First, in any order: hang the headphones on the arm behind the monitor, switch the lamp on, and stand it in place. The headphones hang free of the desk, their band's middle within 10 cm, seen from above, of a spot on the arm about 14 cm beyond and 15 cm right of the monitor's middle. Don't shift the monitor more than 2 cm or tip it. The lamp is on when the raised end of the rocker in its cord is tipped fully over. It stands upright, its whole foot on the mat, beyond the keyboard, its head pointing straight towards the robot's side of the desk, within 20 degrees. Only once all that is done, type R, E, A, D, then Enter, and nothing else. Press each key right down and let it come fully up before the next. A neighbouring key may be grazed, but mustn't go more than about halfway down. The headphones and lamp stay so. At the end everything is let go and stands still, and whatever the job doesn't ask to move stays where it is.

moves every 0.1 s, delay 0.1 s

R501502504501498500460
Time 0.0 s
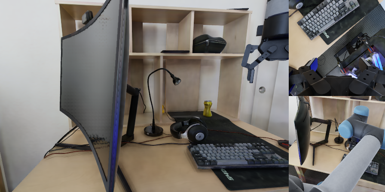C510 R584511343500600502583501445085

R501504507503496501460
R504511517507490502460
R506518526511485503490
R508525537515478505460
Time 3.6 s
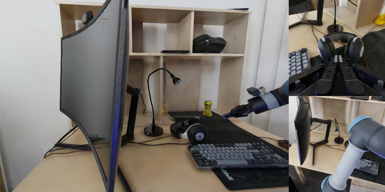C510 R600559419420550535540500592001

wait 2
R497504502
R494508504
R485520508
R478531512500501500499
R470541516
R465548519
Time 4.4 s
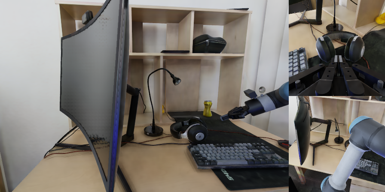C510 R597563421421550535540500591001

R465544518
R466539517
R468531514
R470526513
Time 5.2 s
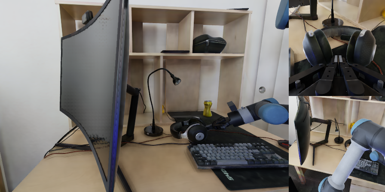C510 R582579429421550535541501591001

R492505504
R496503502
R498501501
hold
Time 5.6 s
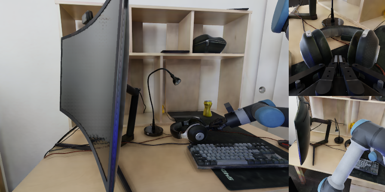C510 R580580429421550535541501591001

hold
hold
R500500501500501500530
R500500500500501500530
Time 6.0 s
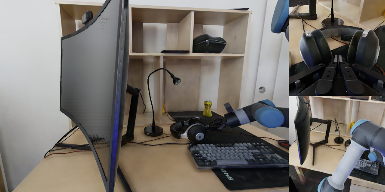C510 R580580430421550535541500591001

R500500500500500500530
R500501500500500500530
R500501499500500500521
R500501499500500500506
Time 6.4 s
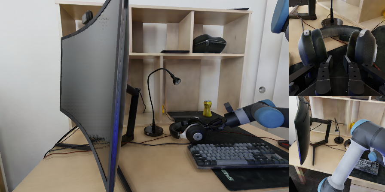C510 R580580430421550536541500591031

hold
hold
hold
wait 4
R500501499499500500481
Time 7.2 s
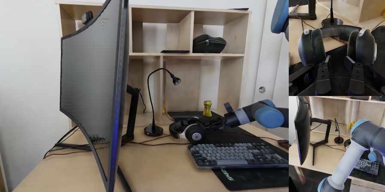C510 R580580430421550536541500591031

R500501499499500500481
R500501499499500500481
hold
R500500500500500500491
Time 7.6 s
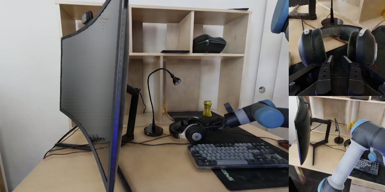C510 R580580430421550536541501591012

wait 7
R502497499
R504494498
R508485496
R513477495500501499500
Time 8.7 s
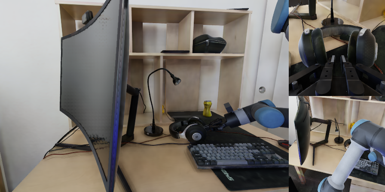C510 R580579429421550536541501591013

R507466499498508497500
R501459503497515495500
R489456510495523492500
R479456515494529490500
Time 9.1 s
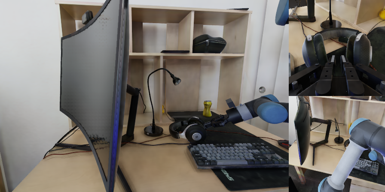C510 R582572429425553540548501588013

R469461521493533489500
R463466525493535489500
R456478531493536489500
R451489536492537489500
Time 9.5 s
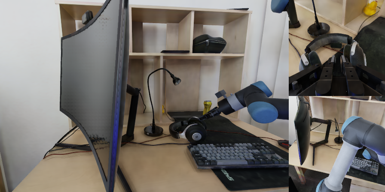C510 R574564434444563553569501572013

R448497540492537489500
R446503542492538490500
R444506544492538490500
R444508544492538490500
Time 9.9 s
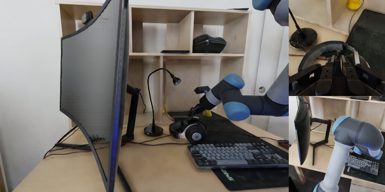C510 R560565445471573562590498544013

R443509543492537490500
R443510542492537489500
R449515527491536490500
R456520511491535491500
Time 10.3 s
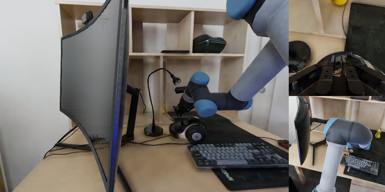C510 R548568454494578562598493518013

R466524493492532493500
R474527479492529494500
R482526475493524495500
R487524474494520496500
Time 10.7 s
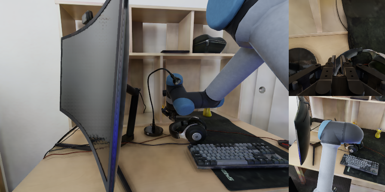C510 R540574453514583555599488493013

R491518479496515497500
R494514484497511498500
R496508490498507499500
R498505494499504499500
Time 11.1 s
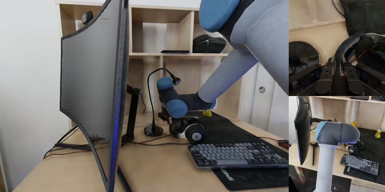C510 R538578448522584550597485481013

R499502497
hold
hold
hold
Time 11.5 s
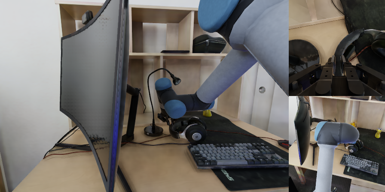C510 R538579447523584549597485480013

hold
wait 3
R498502500500499500525
R497504499500499500525
R497511498500499500525
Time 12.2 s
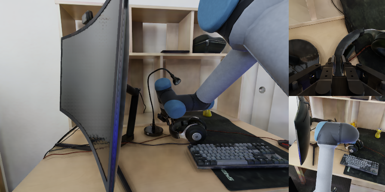C510 R538579447524584549597484480013

R497516497500499501525
R499521497500499501515
R501525496
R502526497
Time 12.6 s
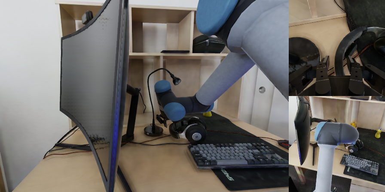C510 R537583446523584549597485481037

R503525497
R504521497
R504517498
R503512498
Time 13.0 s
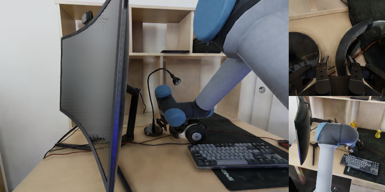C510 R537588446523584549597485481037

R503508498
R503505499
R503503499
R502502499
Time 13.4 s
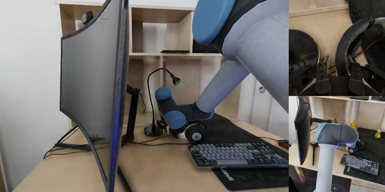C510 R537589446523584549597485481037

R502502499
R502502499
R502501499
hold
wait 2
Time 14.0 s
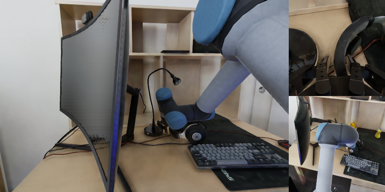C510 R538590445522584549597485481037

hold
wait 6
R499499501500500500463
R499499501500500500463
R499499501500500500463
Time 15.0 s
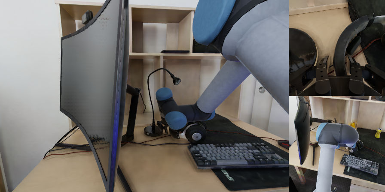C510 R538590445522584549597485481037

hold
R499500500501500500473
R499500500501500500479
R500500500501500500479
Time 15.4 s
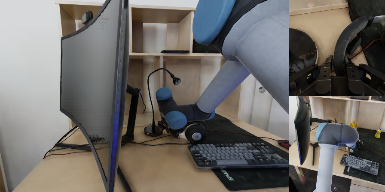C510 R538590446522584549597485481021

R500500500500500500479
hold
hold
hold
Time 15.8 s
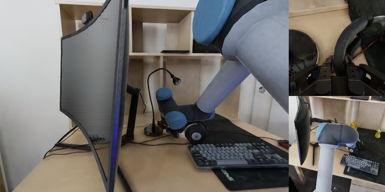C510 R538590446522584549597485481021

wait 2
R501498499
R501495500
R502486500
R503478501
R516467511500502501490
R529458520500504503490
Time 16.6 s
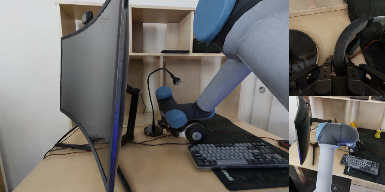C510 R538587445523585548597485481021

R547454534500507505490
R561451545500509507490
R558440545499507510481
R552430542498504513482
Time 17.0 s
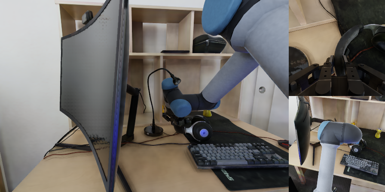C510 R549577453521586547596489476015

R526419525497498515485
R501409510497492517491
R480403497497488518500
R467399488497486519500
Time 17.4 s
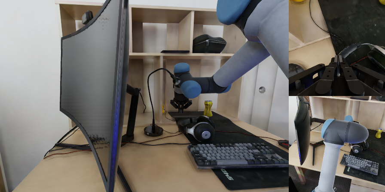C510 R554558459509589544598501478001

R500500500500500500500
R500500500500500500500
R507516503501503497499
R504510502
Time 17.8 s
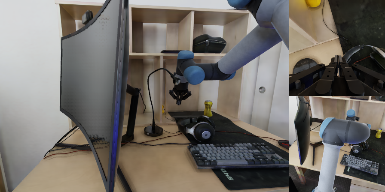C510 R552551458504590544598505482001

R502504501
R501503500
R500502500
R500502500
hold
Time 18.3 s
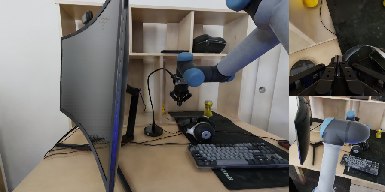C510 R552552458504590544598505481001

hold
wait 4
R502509503502500498536
R505519506503500497536
R506540505505503492536
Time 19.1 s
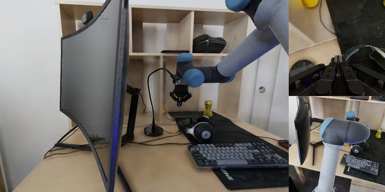C510 R553555459505589545598504481006

R506558504507505487536
R500562492505507484527
R494561481502508481512
R492548477500507484500
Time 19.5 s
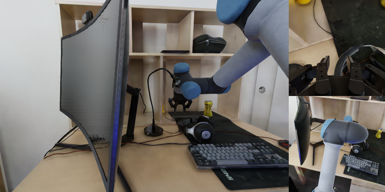C510 R553567458516586548597495477037

R491536478499506487500
R493522484499504491500
R496513490499503495500
R497506495500501497500
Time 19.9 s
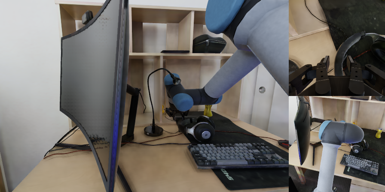C510 R551575453527584546595484472037

R499503497
R499501499
hold
hold
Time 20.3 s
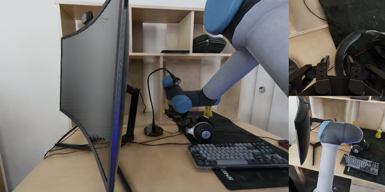C510 R551576453529584546594483472037

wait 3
R500501499499501503500
R500503498499501505500
R500509498499501505500
R502513498499501505500
R503517498500501503500
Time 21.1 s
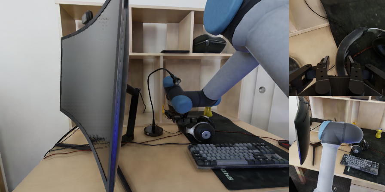C510 R551577452526585545595486472037

R504521498
R504522498
R504522498
R504518498
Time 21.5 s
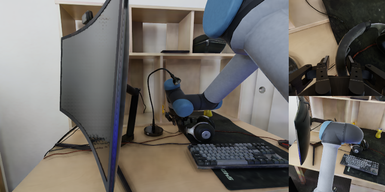C510 R551582452525586545595487471037

R503514499
R503509499
R503506500
R502503500
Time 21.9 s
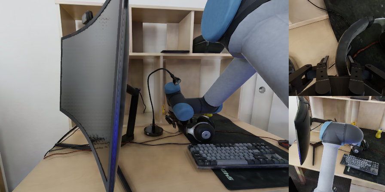C510 R551585451525586545595487471037

R502502500
R502501500
R502501500
R502500501
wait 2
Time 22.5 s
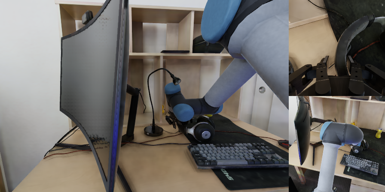C510 R552586451525586545595487471037

hold
hold
R500500500500500500463
R500500500500500500463
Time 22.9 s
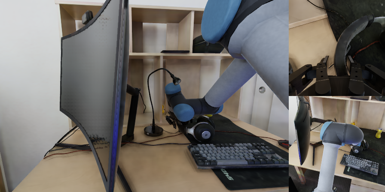C510 R552586451525586545595487471037

R500500500500500500463
hold
R500500500500500500473
R500500500500500500479
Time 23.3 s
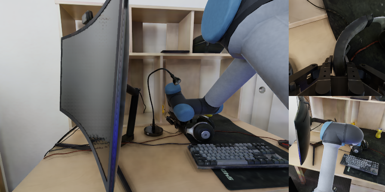C510 R552586451525586545595487471022

R500500500500500500479
R500500500500500500479
R500497500
R500494500
R501485501
R502476501
R508458504503496505490
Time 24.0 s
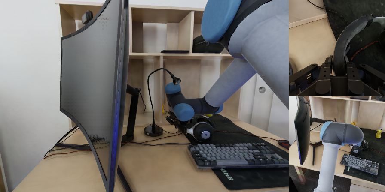C510 R552585451525586544595487471022

R514442507505492509490
R511423506507486515490
R506409504507481519490
R490401497505479519490
